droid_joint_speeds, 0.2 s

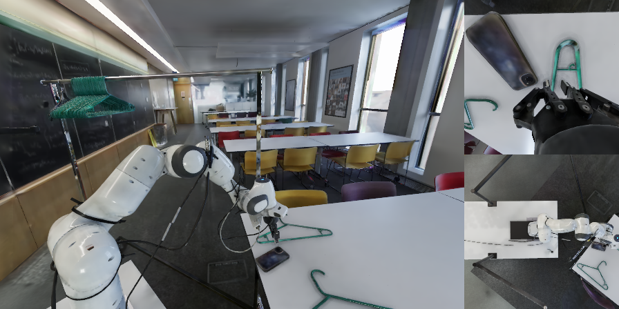R joints 4 50 -15 -95 11 154 25, 704 -143 22, 16 -14 -98, 64 77 0, 35. Camera -22 -540 721, 70 66 -29, 68 -73 -3

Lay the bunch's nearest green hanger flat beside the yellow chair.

[0.09, -0.35, -0.08, -0.18, -0.07, -0.19, 0.03, 0.14]
